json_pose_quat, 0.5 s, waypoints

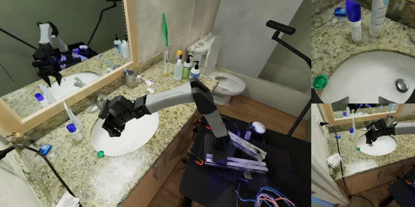R 550 129 46, 75 19 -64, 25 -97 1, 54. Camera 224 480 671, 20 -68 -70, -96 -28 0
{"arm": {"position": [0.550, 0.129, 0.046], "rotation": [0.050, -0.899, -0.113, -0.421], "gripper": 0.054}}

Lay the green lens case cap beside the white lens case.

{"arm": {"position": [0.523, 0.210, 0.060], "rotation": [0.080, -0.882, -0.172, -0.431]}}
